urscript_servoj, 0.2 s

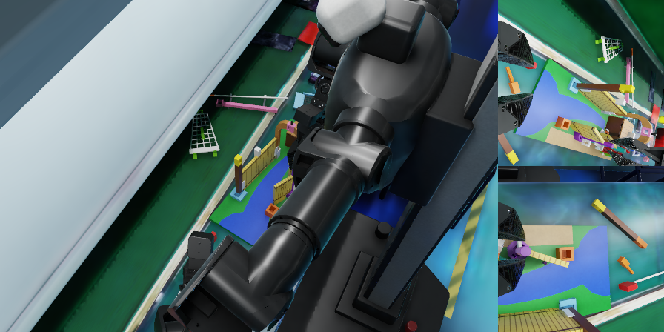R joints -18 -42 56 -154 -44 86 -5, 163 1 138, 9 50 -86, 98 -18 0, 20. L joints 6 108 -61 -104 47 -46 -25, 233 323 190, 25 -78 -58, -95 -31 0, 31. Camera -68 731 1265, 26 -50 -83, -89 -46 0
servoj([-0.3116, -0.7356, 0.9744, -2.6874, -0.7672, 1.5070, -0.0914]) # right
rq_move(200) # right
servoj([0.1054, 1.8812, -1.0700, -1.8230, 0.8225, -0.8098, -0.4372]) # left
rq_move(171) # left

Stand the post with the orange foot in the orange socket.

servoj([-0.2981, -0.7518, 0.8627, -2.7456, -0.9308, 1.5554, -0.1611]) # right
rq_move(201) # right
